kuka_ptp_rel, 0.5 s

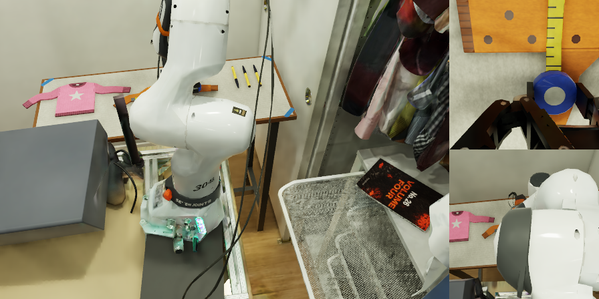R joints 78 33 12 -126 -20 157 98, 549 26 -8, 0 0 -100, 99 16 0, 48. Camera -564 -47 932, 65 -2 -76, -3 -100 0

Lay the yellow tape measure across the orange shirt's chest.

PTP_REL {A1 -0.62, A2 1.15, A3 -0.41, A4 0.62, A5 -0.22, A6 0.48, A7 -1.19}
GRIP(88.1)
